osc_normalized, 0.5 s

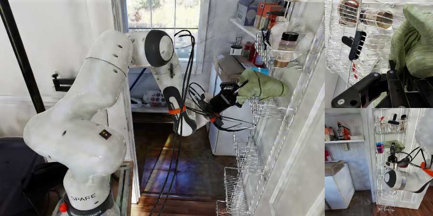R 562 332 324, 59 -25 77, 66 -40 -64, 13. Camera 179 -369 669, 6 84 -54, 100 -7 1

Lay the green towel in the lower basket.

[-0.002, 0.005, 0.000, 0.000, 0.000, 0.000, 0.99]
